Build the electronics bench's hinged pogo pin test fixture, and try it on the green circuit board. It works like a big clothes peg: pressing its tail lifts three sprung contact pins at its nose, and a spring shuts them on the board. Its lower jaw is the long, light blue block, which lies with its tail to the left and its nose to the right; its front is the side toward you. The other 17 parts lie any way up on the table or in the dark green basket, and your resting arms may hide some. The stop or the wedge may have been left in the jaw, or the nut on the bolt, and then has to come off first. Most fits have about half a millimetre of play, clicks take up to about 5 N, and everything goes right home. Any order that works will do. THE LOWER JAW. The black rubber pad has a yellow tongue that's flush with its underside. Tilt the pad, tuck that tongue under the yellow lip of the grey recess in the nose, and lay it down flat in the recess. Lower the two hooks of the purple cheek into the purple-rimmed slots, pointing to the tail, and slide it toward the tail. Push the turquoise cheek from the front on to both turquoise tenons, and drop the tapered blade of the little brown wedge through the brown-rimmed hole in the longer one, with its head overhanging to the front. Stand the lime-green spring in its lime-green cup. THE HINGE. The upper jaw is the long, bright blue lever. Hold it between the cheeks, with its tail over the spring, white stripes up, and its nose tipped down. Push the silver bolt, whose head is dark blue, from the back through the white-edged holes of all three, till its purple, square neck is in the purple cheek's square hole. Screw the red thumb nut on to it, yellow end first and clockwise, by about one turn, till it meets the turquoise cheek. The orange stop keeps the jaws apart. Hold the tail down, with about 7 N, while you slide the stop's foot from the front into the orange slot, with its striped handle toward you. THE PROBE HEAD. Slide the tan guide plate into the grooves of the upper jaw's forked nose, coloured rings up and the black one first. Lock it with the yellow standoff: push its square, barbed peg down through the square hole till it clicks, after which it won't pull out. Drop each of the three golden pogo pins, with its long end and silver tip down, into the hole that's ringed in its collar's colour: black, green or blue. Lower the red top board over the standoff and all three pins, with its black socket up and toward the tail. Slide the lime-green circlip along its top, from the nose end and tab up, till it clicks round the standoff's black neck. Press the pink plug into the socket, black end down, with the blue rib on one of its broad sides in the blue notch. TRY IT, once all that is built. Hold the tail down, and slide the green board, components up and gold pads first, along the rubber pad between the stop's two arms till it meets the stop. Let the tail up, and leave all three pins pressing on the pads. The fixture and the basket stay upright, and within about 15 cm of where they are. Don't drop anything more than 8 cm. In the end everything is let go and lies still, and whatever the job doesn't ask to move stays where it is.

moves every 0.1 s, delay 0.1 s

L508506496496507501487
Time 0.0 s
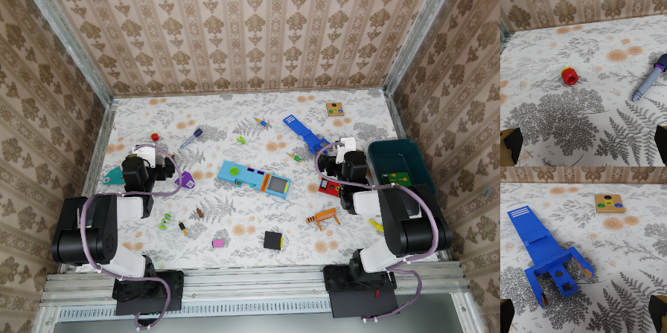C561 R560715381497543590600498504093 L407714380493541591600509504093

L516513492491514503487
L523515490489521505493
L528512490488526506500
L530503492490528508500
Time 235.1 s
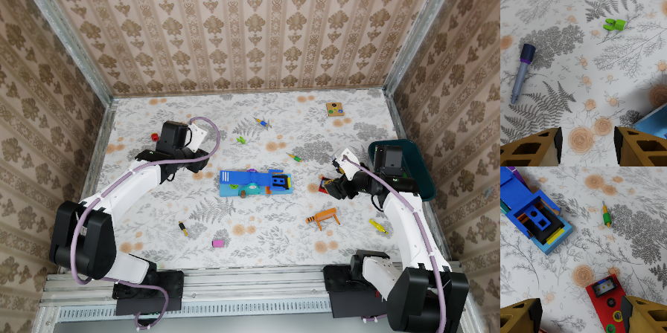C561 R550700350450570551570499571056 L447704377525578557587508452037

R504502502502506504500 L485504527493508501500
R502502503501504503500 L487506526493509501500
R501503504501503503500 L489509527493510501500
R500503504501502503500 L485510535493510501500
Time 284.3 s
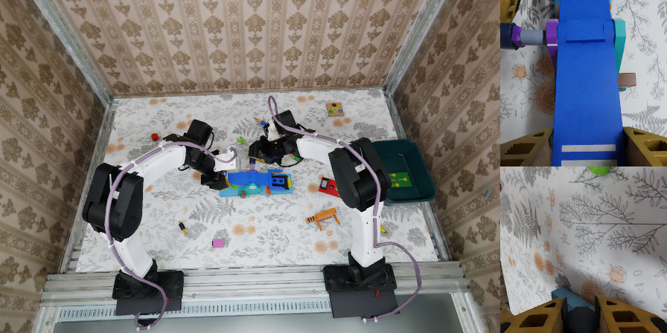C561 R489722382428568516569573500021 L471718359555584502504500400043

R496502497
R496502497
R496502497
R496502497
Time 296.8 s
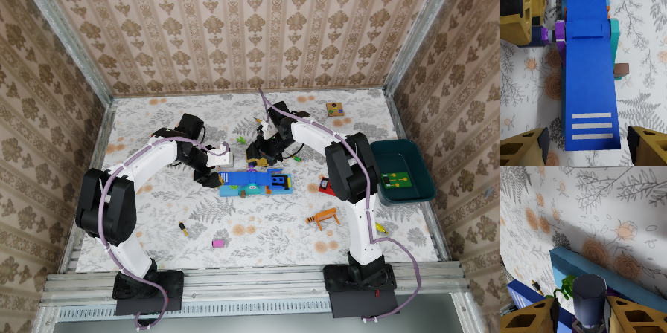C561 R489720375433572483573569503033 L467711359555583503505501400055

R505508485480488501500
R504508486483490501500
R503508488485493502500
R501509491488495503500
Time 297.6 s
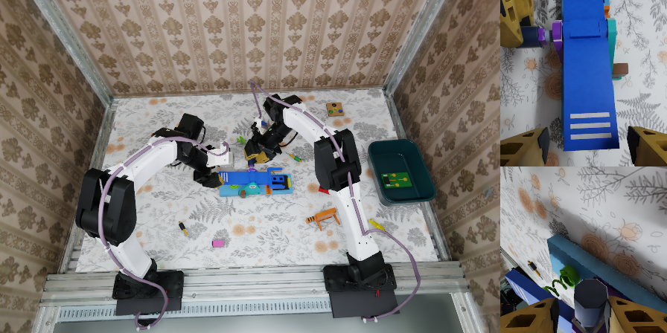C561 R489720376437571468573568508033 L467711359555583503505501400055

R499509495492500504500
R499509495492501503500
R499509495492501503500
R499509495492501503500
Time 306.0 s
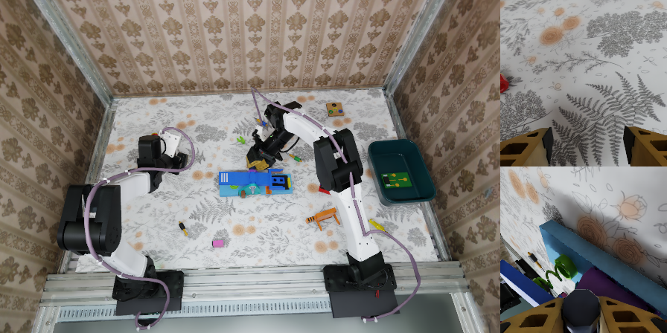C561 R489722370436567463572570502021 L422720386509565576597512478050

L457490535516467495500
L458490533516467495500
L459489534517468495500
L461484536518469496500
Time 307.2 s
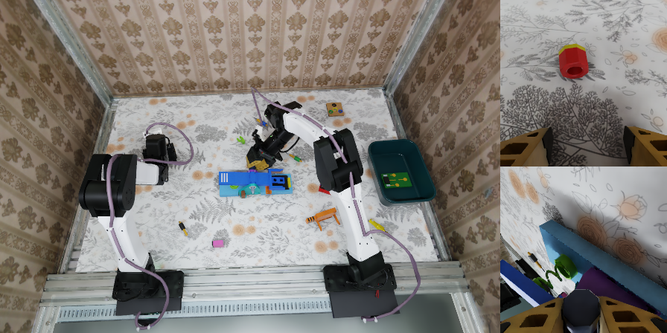C561 R489722370436567463572570502021 L404733398472560575594504533050

L490478522512490499500
L490477523513491499500
L490478524512492499500
L491480521511493500500
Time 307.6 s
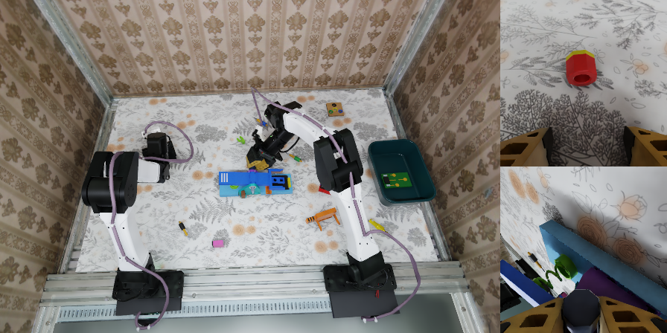C561 R489722370436567463572570502021 L403733400469559575593502537050

L493478519511494500500
L494477518511494501500
L494477517511494501500
L494477517511495501500
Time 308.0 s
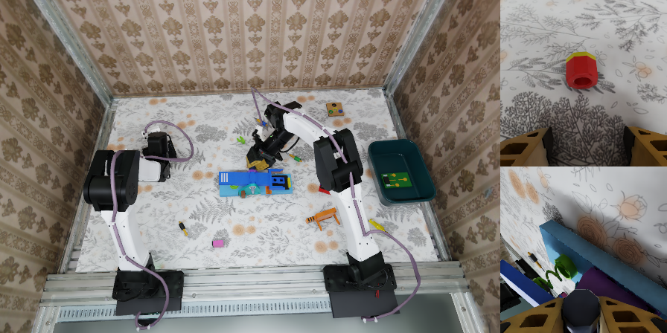C561 R489722370436567463572570502021 L402734401467558574592502539050

L494477516511495500500
L495479515510496500500
L497485510507497500500
L498492505504498500500
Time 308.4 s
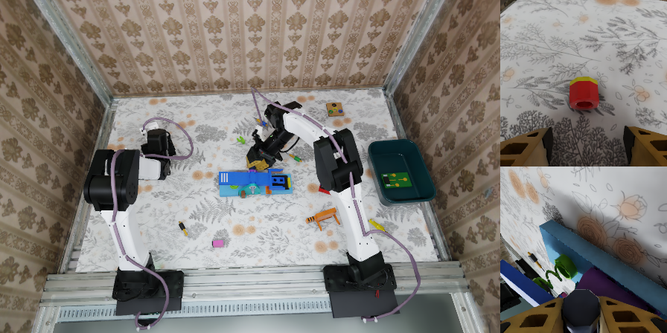C561 R489722370436567463572570502021 L401729405465552578591499542050

L499497501
hold
hold
hold
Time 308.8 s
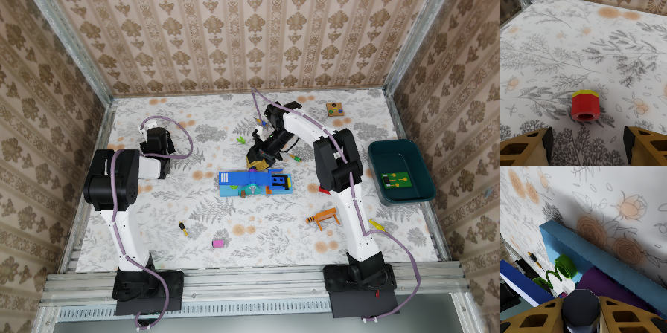C561 R489722370436567463572570502021 L400728406464551578590498543050

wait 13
L497505506
L494508512499502500500
L494509515
L491510513
L492509511
L493508510
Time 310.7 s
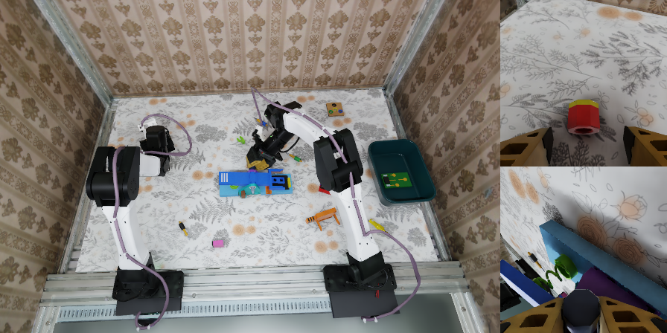C561 R489722370436567463572570502021 L399730409464551578590497543050

L495506507
L495505507
L495505508
L494506509
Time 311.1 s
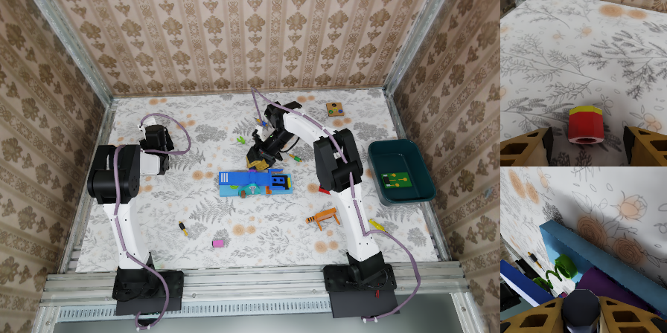C561 R489722370436567463572570502021 L398731411464551578590497543050

L494506508
L494506506
L495504505
L496503504
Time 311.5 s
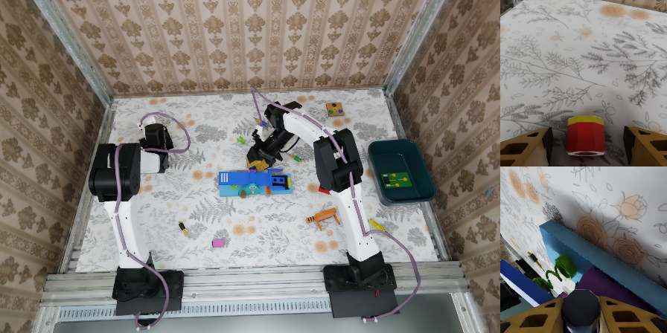C561 R489722370436567463572570502021 L397733413464551578590497543050

L497502503
L497502503
L497502502
L497502502
L497501502
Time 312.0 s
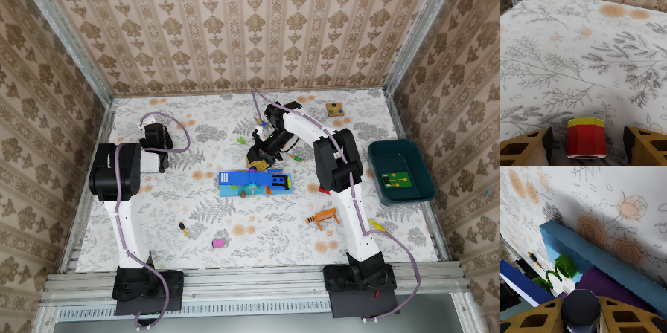C561 R489722370436567463572570502021 L397733413464552578590498543050

L498501502
hold
hold
hold
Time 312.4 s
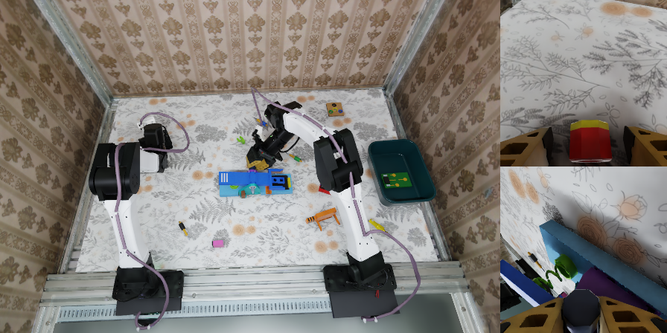C561 R489722370436567463572570502021 L396734413465552578591499542050

L500498500501499500461
L500499500501499500461
L500499500501499500480
L501499500501499500488
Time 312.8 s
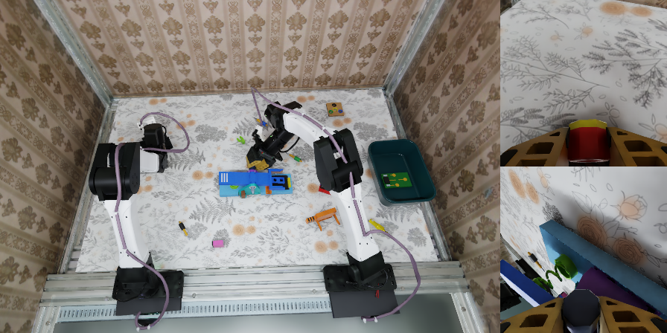C561 R489722370436567463572570502021 L396734413465552578591499542024

L501499501501500500488
L501499500501500500488
hold
hold
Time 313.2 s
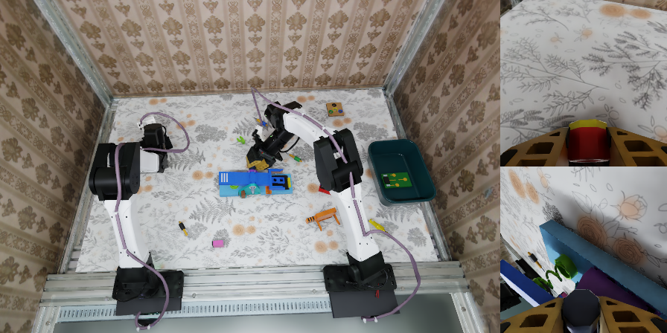C561 R489722370436567463572570502021 L396733414465551578591499542024

hold
hold
L501501499
L500502499
L500502498
L500501499
L500502499
L500502498
L499502498
L499501499
L500501499
L500502499
hold
L499502498
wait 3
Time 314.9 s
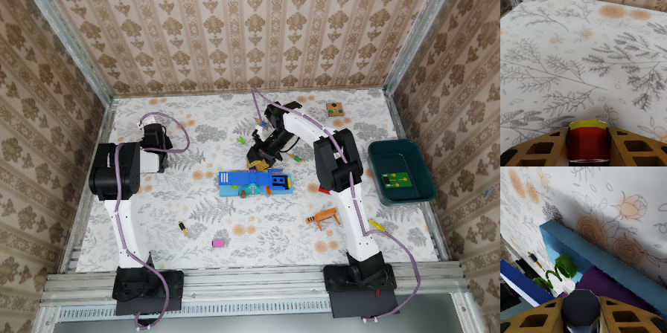C561 R489722370436567463572570502021 L396733414465551578591499542024

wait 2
L505494495497501497490
L510488490495502495490
L519472481496503492490
L527456473498504489490
L538444468502505488490
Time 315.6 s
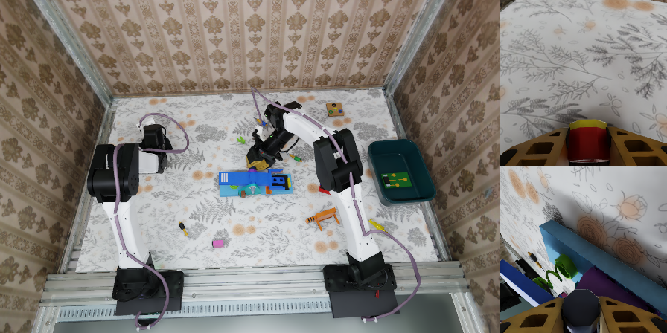C561 R489722370436567463572570502021 L399729407467555577591496541024

L545439467505505487490
L543453465504504488490
L538467464502503489490
L532477465500502490490
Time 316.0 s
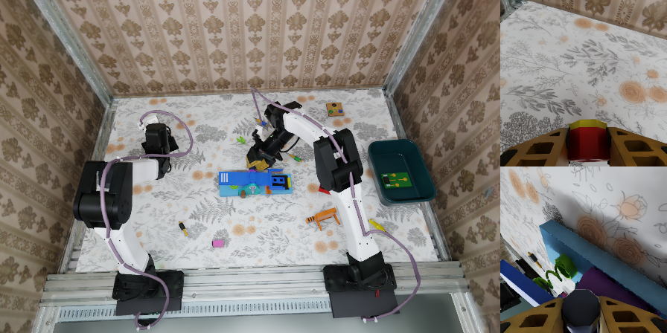C561 R489722370436567463572570502021 L412715400476552582592486536024

L531481465500501490490
L531479465501501491490
L530478465502500492490
L529480465502499492490
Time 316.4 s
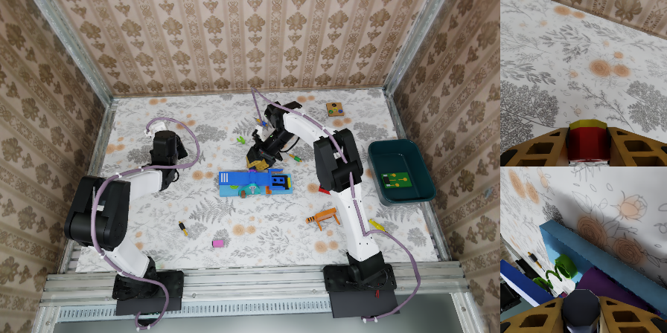C561 R489722370436567463572570502021 L423712390484553583592479532024

L527482464502498492490
L526485464501498493490
L525486464501498493490
L525486465502498493490
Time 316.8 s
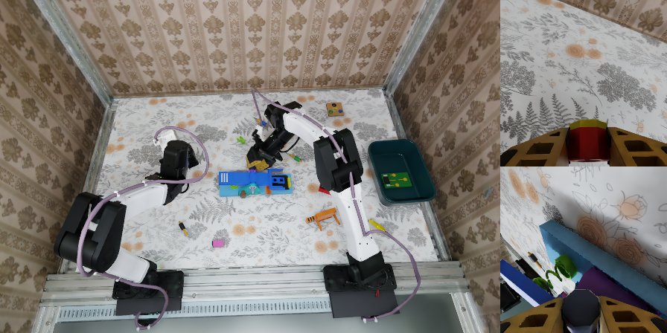C561 R489722370436567463572570502021 L434708380489552585591472529024

L524487465502498493490
L525488465502498493490
L525488466503498492490
L525488466503497492490
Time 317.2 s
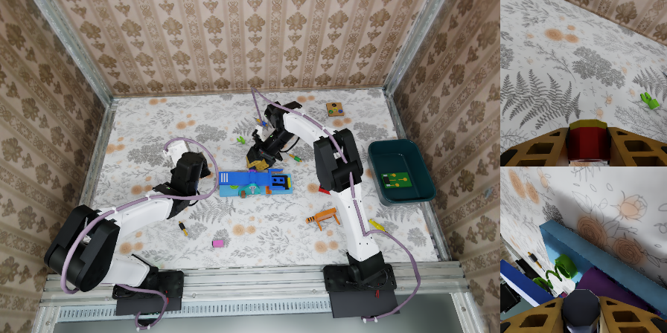C561 R489722370436567463572570502021 L446706371496550586590465525024

L524489467503498491490
L524488469503498491490
L524488470504498490490
L514490478503497493490
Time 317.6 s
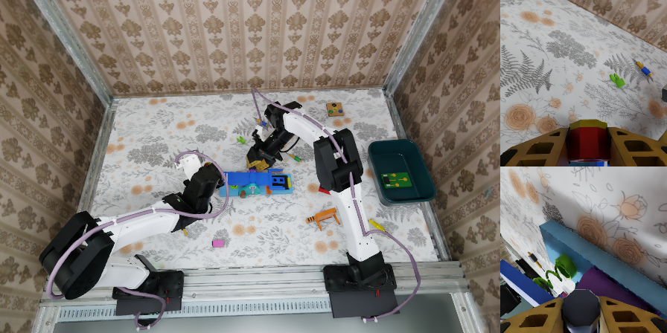C561 R489722370436567463572570502021 L459704361504547588588456520024

L515491479503498492490
L518490479503498490490
L527490475504500489490
L522490480503500490490
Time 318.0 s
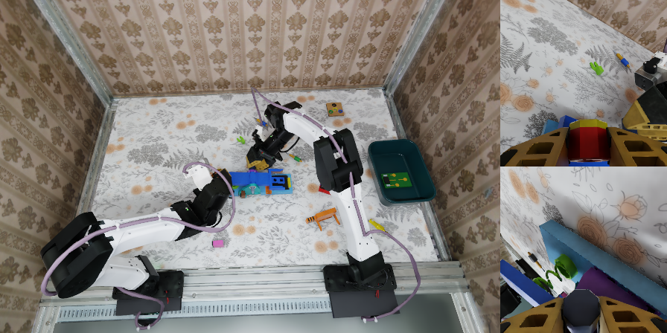C561 R489722370436567463572570502021 L468703354510544589585449516024

L522494482503500490490
L526497483503501489490
L534499478503503488490
L527497483503502489490
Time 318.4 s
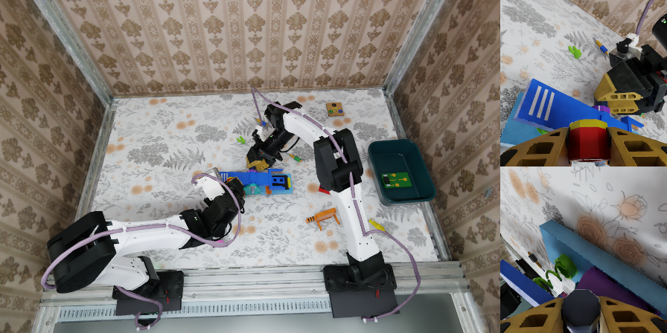C561 R489722370436567463572570502021 L479705347520541589581441509024

L525500485502502489490
L526504485502502489490
L526508484502503490490
L523514485501503492490
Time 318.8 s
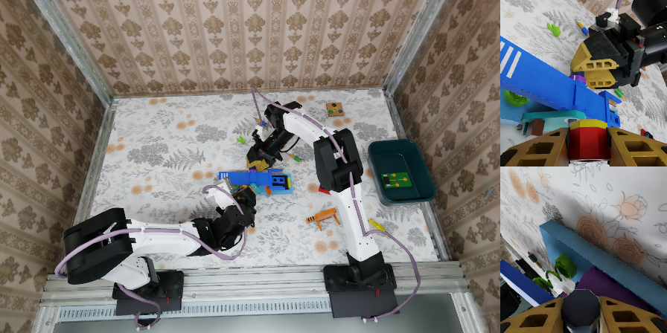C561 R489722370436567463572570502021 L487708342526539588577436505024

L518516488501503493490
L511509493501501494490
L507510495501501496490
L506509497500501498490
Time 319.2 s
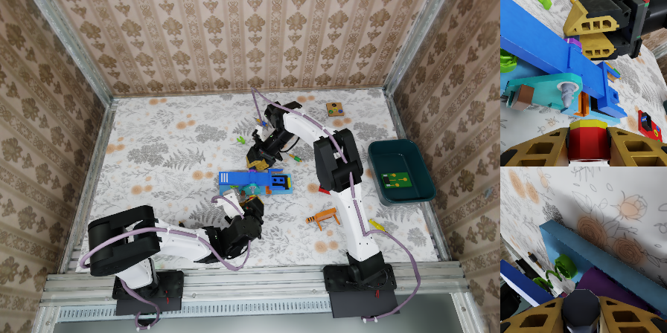C561 R489722370436567463572570502021 L491714339531538587575434503024

L504508498
L500508502
L498505506500500500490
L498505506
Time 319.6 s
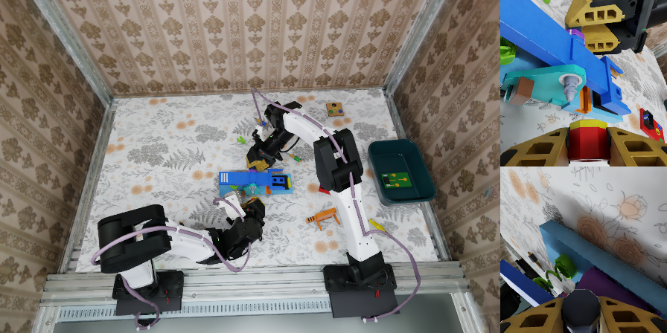C561 R489722370436567463572570502021 L492717339531538587575433502024

L499505507
L499504508
L499504508
L498505508
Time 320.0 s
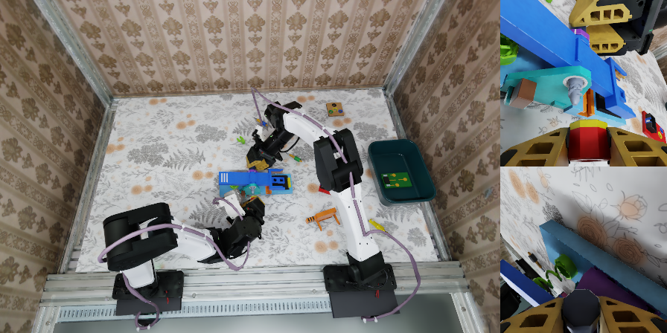C561 R489722370436567463572570502021 L492719341530538588574433503024

L498506507500501503490
L497507507499501504490
L498506506499501504490
L499503504
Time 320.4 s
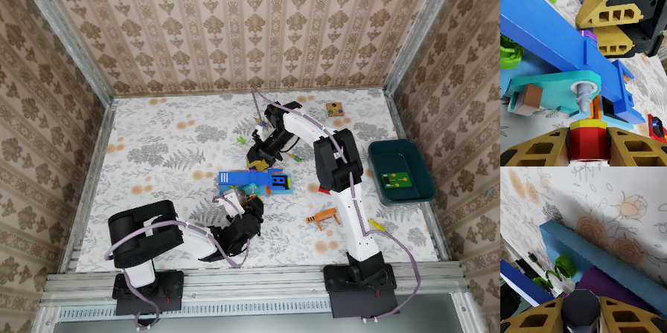C561 R489722370436567463572570502021 L491721343529538588575434504024

L500501503
hold
L501500502
L501500502
hold
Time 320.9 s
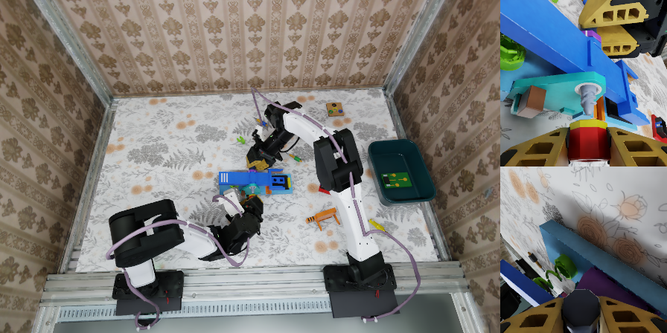C561 R489722370436567463572570502021 L491721344529539587575434504024

hold
hold
hold
hold
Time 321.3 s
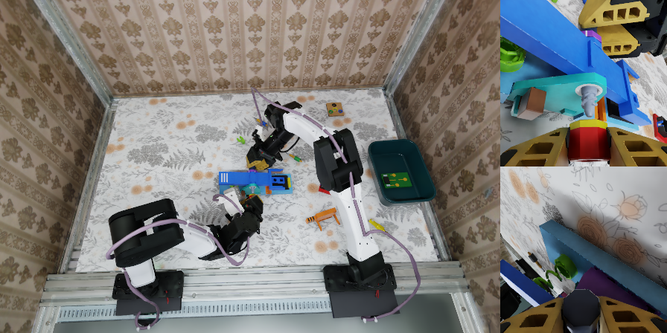C561 R489722370436567463572570502021 L490721344530539587576435503024

hold
L501500501499501500490
L502501501498501499490
L501499503
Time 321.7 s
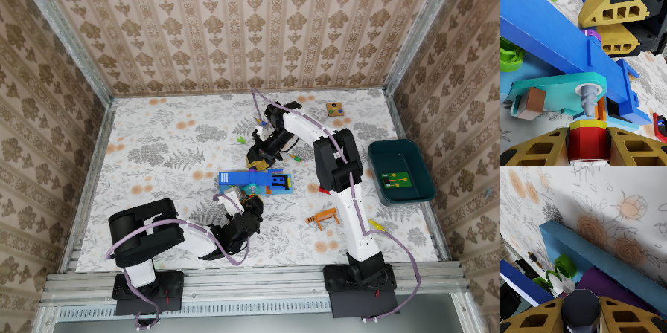C561 R489722370436567463572570502021 L491722344530540587576435503024

L501497504
L501497503
L501496501
L502496501
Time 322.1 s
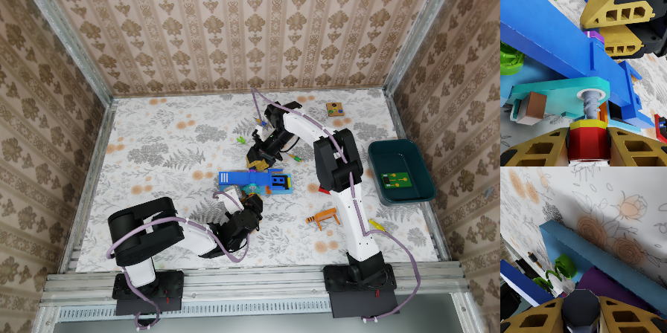C561 R489722370436567463572570502021 L490722345531541586576435504024

L502496502
L502495504
L501496504
L501497504
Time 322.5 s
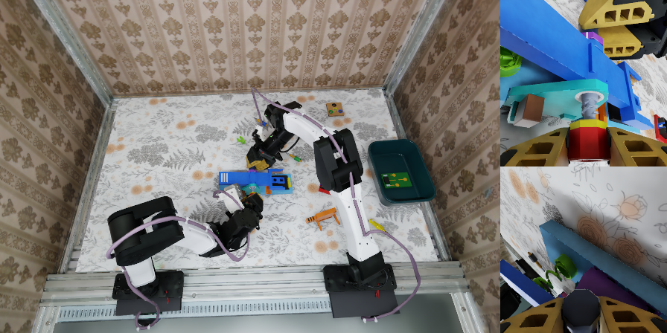C561 R489722370436567463572570502021 L491722346531541586576435504024

L501497504
L502497504
L502497504
L502498504
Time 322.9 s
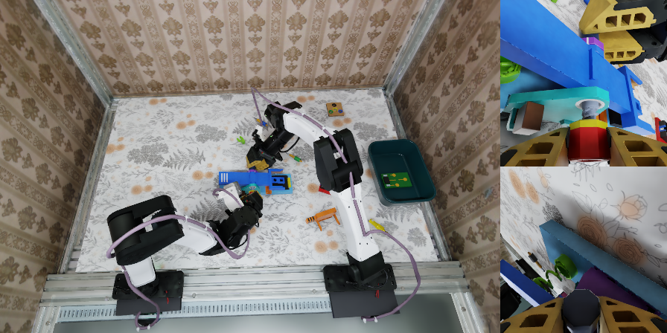C561 R489722370436567463572570502021 L490721347531541586576435504024

L501498504
L501498504
L501498504
L501498504
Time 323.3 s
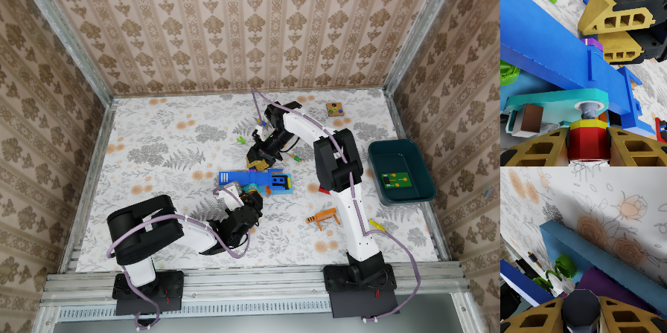C561 R489722370436567463572570502021 L490721347531541586576436504024

L501498504
L501498504
L501498504
L501498504
L501498503
L498502502500499503490
L495505501499499508490
L491508501498499513490
L487511501497498517490
R499500498 L487511499497499520490
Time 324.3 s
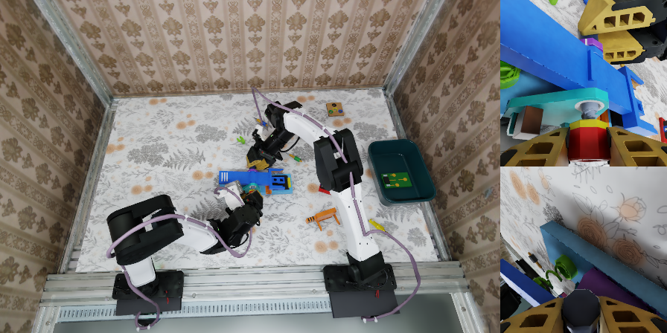C561 R489722371435567464571570502021 L490721348528543586581441503024

R499500498 L488510498497499522490
R499500498 L488510498497499524490
R499500498 L487509498497499526490
R499500498 L487509498497499526490
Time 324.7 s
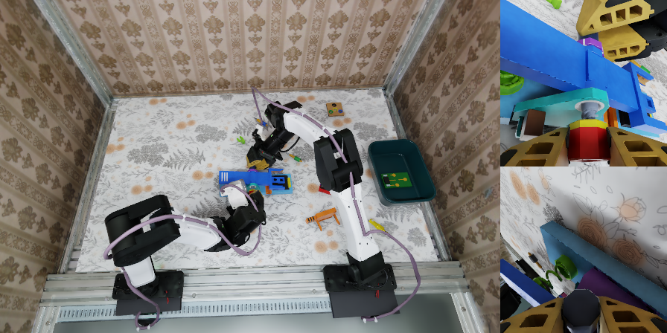C561 R489722371435567464571570502021 L490721348521547586589454504024

R499500498 L487508498497499526490
R499500498 L487507497498499526490
L486507497499499526490
L486506497500499527490
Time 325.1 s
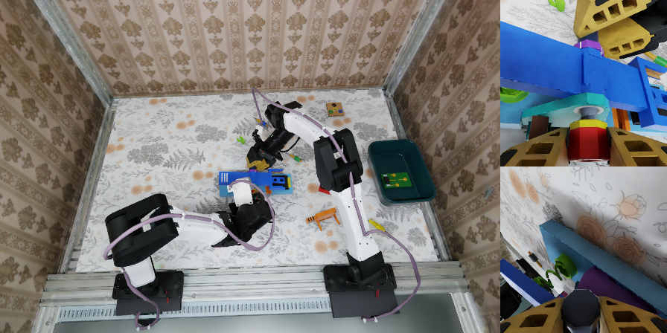C561 R489722370436567463571570502021 L490721348512554584596473504024

L485505498501498528490
L485505498501498528490
L485504497502498528490
L485503497502498528490
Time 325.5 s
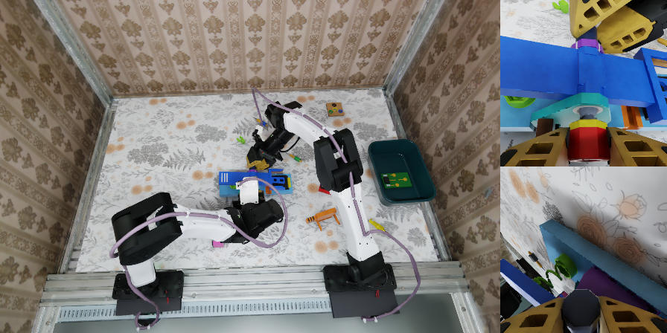C561 R489722370435567463571570502021 L490721348503556583599490503024

L485502498502498528490
L485502498502498528490
L485501498502499529490
L485501498503499530490
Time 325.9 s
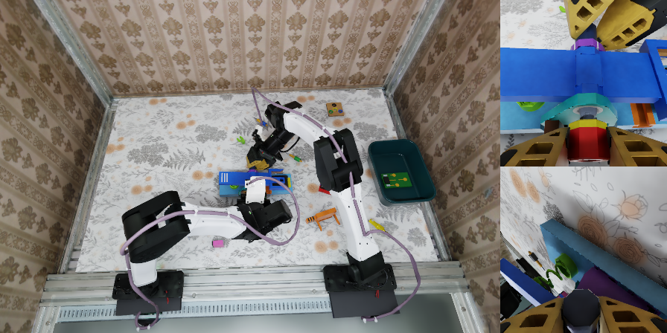C561 R489722370435567463571570503021 L490721348492556582600509504024

L485500498503500530490
L486499499504500530490
L486498499504500530490
L487497499504501531490
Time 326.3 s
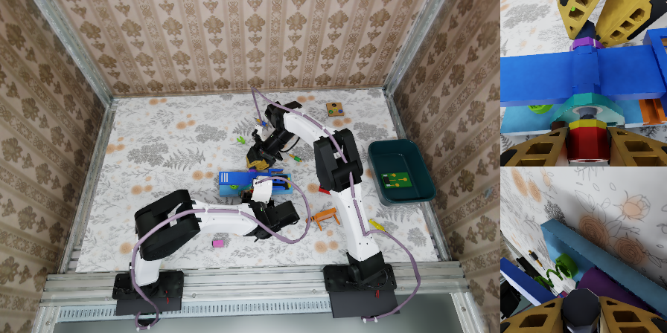C561 R489722370435566463571571503021 L490721348481555581596527504024

L487497499504501530490
L487497499504501530490
L487496499505501530490
L488496499505502531490
